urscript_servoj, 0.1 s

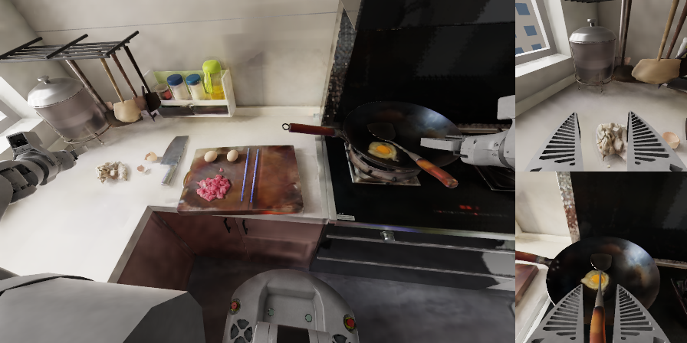R joints -84 -56 43 -137 87 -59 -21, 509 -349 257, 78 13 -61, 17 -99 0, 54. L joints 71 39 -49 -99 -47 47 8, 464 795 198, 70 52 -49, 59 -80 0, 84. Base. Head 9 51. Camera 46 33 663, 62 15 -77, 13 -99 -9
servoj([-1.4725, -0.9739, 0.7577, -2.3912, 1.5133, -1.0244, -0.3752]) # right
rq_move(141) # right
servoj([1.2380, 0.6728, -0.8477, -1.7254, -0.8275, 0.8263, 0.1421]) # left
rq_move(77) # left
set_base([0.000, 0.000, 0.0000])
set_head([0.1518, 0.8836])

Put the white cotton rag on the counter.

rq_move(138) # right
servoj([1.2395, 0.6724, -0.8487, -1.7275, -0.8322, 0.8296, 0.1429]) # left
rq_move(76) # left
set_head([0.1521, 0.8819])
